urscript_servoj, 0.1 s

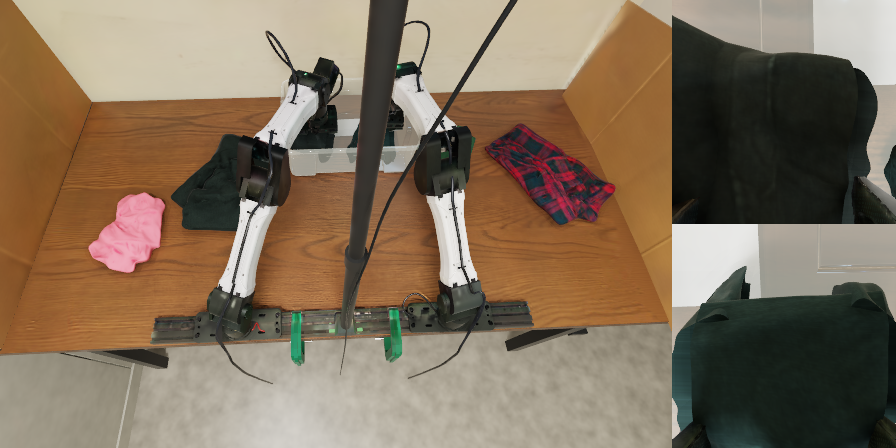R joints 15 143 138 -68 0 14, 535 -121 96, 27 6 -96, 0 -100 -7, 65. L joints -24 145 141 -65 -7 -22, 532 51 96, 35 -1 -94, 1 -100 2, 61. Camera -190 38 893, 46 -3 -89, -4 -100 1
servoj([0.2537, 2.4876, 2.4002, -1.1841, 0.0071, 0.2456]) # right
rq_move(76) # right
servoj([-0.4150, 2.5294, 2.4575, -1.1415, -0.1178, -0.3890]) # left
rq_move(88) # left

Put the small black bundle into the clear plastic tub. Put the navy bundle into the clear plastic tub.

servoj([0.2452, 2.3950, 2.3952, -1.1974, 0.0113, 0.2623]) # right
rq_move(73) # right
servoj([-0.4162, 2.4556, 2.4395, -1.1407, -0.1126, -0.4143]) # left
rq_move(87) # left
